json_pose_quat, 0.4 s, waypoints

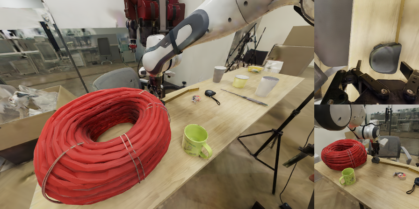R 793 90 55, 7 1 -100, -99 -12 -7, 84. Camera 303 370 408, 70 -42 -58, -53 -85 -4
{"arm": {"position": [0.793, 0.090, 0.055], "rotation": [0.026, -0.749, 0.662, -0.025], "gripper": 0.084}}

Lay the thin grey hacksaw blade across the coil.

{"arm": {"position": [0.785, 0.089, 0.082], "rotation": [0.021, -0.745, 0.667, -0.018]}}
